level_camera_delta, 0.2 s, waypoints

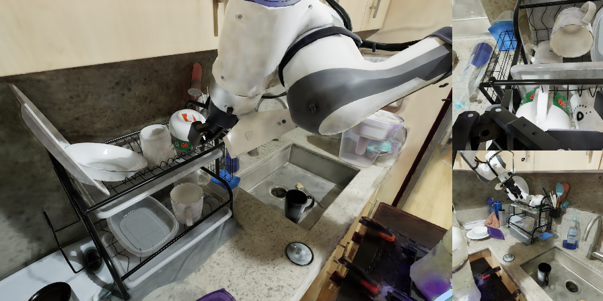R -23 252 461, -21 82 53, -84 13 -53, 88. Camera 638, -1 52 85, 100 1 0

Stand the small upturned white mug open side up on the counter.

R417489489507507506500
